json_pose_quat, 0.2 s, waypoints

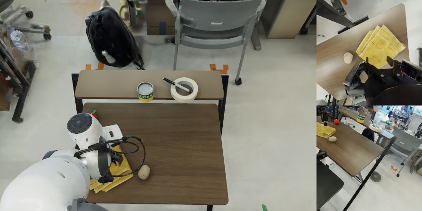R 561 218 78, 4 -4 -100, 32 95 -3, 70. Camera 245 2 1034, 51 3 -86, 5 -100 -1
{"arm": {"position": [0.561, 0.218, 0.078], "rotation": [0.021, 0.163, 0.986, -0.017], "gripper": 0.070}}

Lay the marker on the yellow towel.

{"arm": {"position": [0.598, 0.195, 0.098], "rotation": [0.038, 0.068, 0.997, -0.027], "gripper": 0.063}}
